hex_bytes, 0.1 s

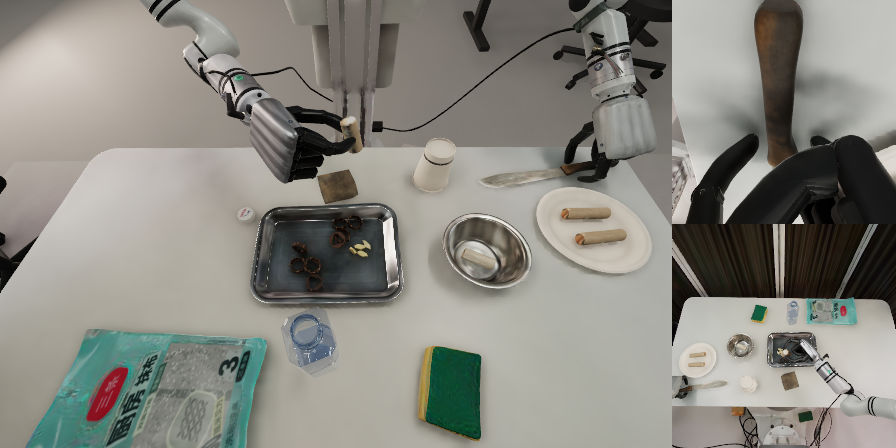R 9 267 313, 97 -21 14, 11 -16 -98, 20, tips -32 95 116, -51 112 136, -39 71 78, -49 76 61, -64 78 50. L 474 459 413, -42 91 -3, 16 4 -99, 37, tips 22 92 124, 42 125 143, 33 73 79, 47 77 69, 61 81 58. Camera 469, -4 84 54, 100 4 0

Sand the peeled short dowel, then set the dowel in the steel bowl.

800800800800800800FFF8008008008008008008008008008008008008008008007918057968077D880C936800800800800800800800800800800800800800800800
